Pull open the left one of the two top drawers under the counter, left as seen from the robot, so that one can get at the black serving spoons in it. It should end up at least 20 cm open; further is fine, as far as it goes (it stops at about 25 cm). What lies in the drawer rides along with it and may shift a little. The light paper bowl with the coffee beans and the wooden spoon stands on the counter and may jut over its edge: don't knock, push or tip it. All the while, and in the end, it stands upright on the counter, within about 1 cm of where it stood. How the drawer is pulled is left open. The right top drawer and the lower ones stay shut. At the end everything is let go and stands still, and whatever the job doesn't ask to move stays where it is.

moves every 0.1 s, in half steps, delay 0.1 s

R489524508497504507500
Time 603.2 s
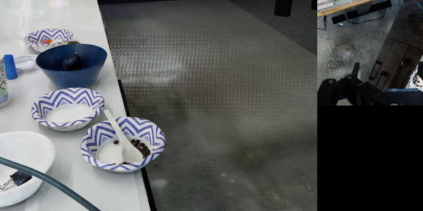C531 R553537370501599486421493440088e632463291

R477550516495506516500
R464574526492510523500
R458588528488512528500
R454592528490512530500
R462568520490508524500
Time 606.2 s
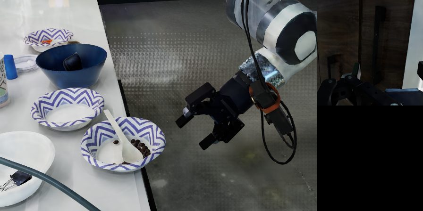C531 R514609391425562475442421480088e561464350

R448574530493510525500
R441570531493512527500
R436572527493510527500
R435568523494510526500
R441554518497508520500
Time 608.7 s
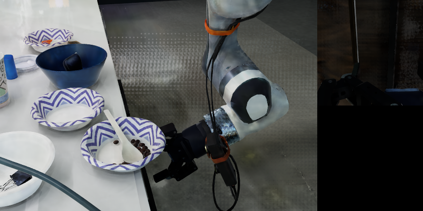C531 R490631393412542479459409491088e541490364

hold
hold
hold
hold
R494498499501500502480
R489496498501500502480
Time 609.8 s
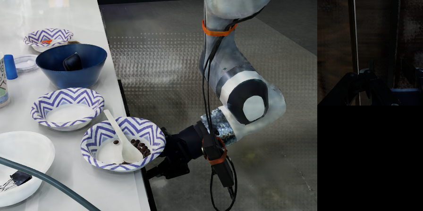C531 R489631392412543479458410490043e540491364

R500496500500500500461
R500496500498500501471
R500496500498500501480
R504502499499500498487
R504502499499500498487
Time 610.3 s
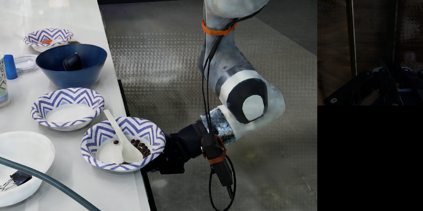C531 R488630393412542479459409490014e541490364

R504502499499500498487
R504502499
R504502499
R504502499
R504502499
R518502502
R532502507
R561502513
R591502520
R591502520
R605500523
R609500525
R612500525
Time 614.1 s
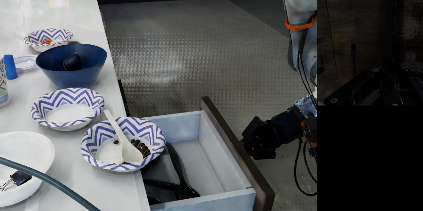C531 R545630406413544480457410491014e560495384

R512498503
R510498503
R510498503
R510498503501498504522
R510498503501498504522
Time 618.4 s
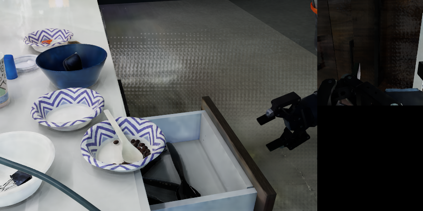C531 R560620409412543479458410491089e567491386

hold
hold
hold
hold
hold
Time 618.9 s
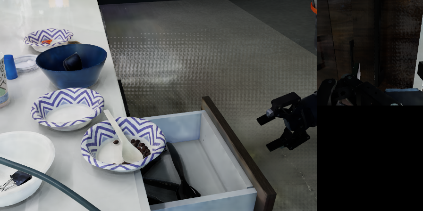C531 R560620409412543479458410491089e567491386

hold
hold
hold
hold
hold
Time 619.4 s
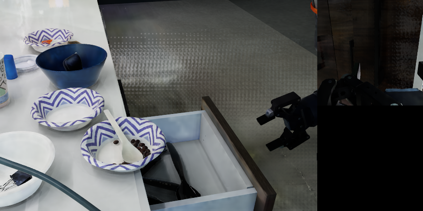C531 R560620410412543479458410490089e567491386

done
